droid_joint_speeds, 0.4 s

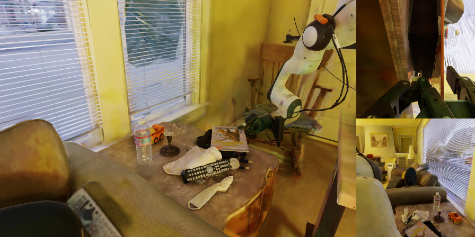R joints -44 91 -6 -70 79 87 -72, 502 -183 46, 55 83 -10, 6 8 99, 32. Camera 203 788 544, 52 -75 -40, -83 -56 -1

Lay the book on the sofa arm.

[-0.01, 0.01, 0.00, 0.00, 0.00, 0.00, -0.01, 1.00]
